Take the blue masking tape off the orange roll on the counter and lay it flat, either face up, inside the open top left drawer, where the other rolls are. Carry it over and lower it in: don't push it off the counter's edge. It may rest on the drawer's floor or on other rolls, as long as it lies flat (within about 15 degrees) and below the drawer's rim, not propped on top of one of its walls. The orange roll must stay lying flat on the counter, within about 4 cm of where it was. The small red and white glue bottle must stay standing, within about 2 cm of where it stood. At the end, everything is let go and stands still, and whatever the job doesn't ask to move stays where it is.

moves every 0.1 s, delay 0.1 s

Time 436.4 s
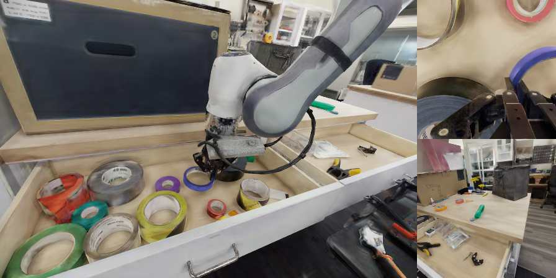C528 R509587355499600505404500471010e596447326

R500510500
R499509500
R499509500
R499509500
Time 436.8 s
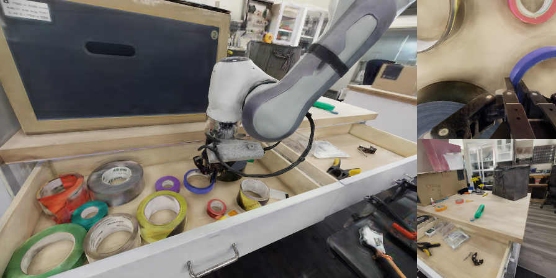C528 R509590355499600505404500471010e595449327

R499508500
R499509500
R499509500
R499508500
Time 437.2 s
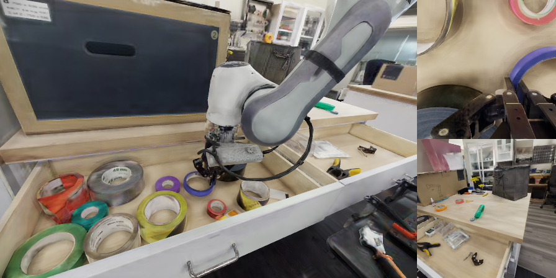C528 R509592355499600505404500471010e594450327

R499509501
R499509501
R499508501
R500500500
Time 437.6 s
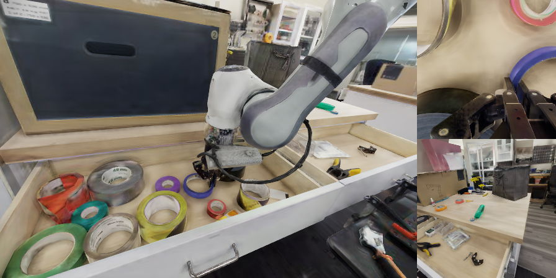C528 R509594355499600505404500471010e594451327

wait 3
R500500500500500500518
R500500500500500500518
R500500500500500500518
R500500500500500500509
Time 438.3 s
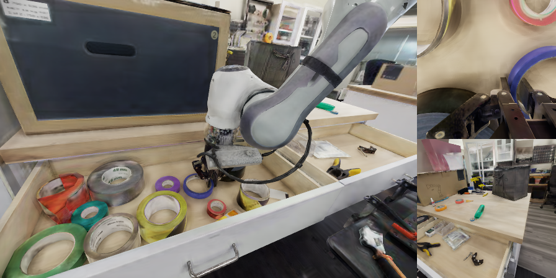C528 R509594355499600505404500471024e594451327

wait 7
R501489500
R501477500
R501457500
R503440499
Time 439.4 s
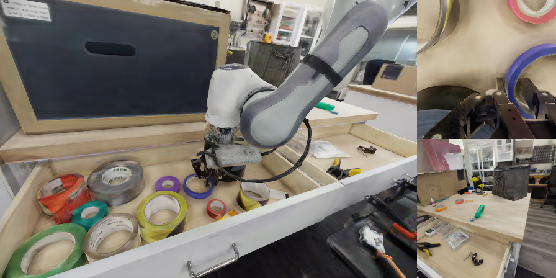C528 R508592356498600506404500471028e594450327

R507427496499500498505
R511421493498500498505
R515420491497500498522
R517422490497499498519
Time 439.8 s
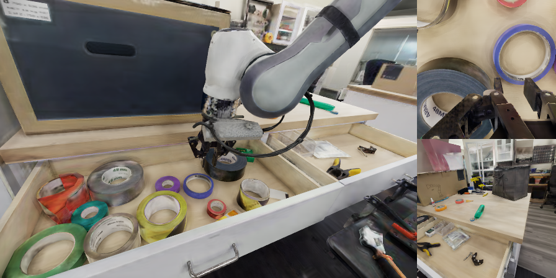C528 R505574358497600508404499472034e599441324

R518424490497499498534
R518426490496498498524
R518432490496498498533
R517439491496498498523
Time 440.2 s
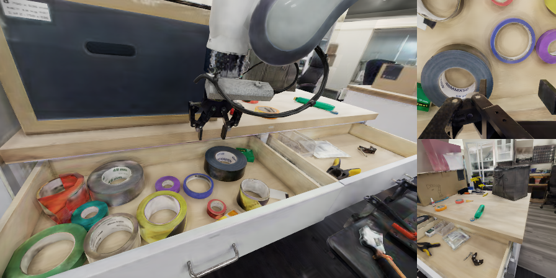C528 R505552357497600509404500473069e607431320

R516460491496497498516
R515478491496497498505
R514493492496497498500
R513500492496497498500
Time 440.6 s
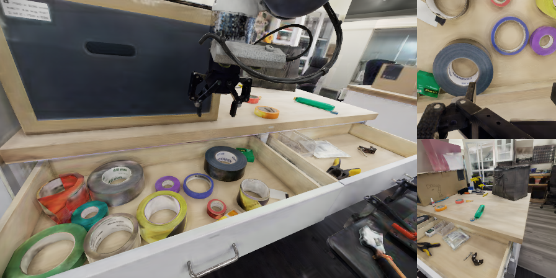C528 R506539357497600509404500473088e612426318

R512501492496498498500
R511499493496498498500
R509497494497498499500
R507496496
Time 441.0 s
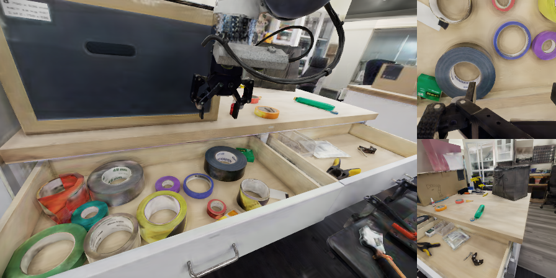C528 R508540356499600506404501472088e613425318

R505496497
R503498498
hold
hold
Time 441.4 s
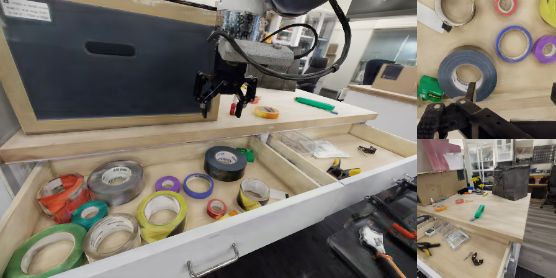C528 R510539355499600505404500471088e614424318

hold
R498501501
R498501501
R498501501
R498501501
R498501501
R498501501
R498501501
R498501501
R498501501
R498501501
R498501501
R498501501
R498501501
R498500501
R498500501
R498500501
R498500501
R498500501
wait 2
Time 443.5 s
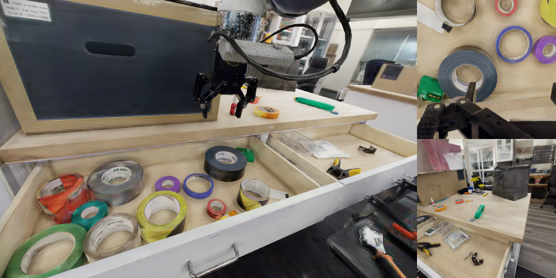C528 R510539355499600505404500471088e614424318

hold
hold
hold
hold
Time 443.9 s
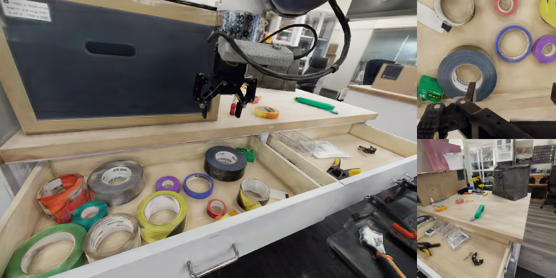C528 R509539355499600505404500471088e614424318

done
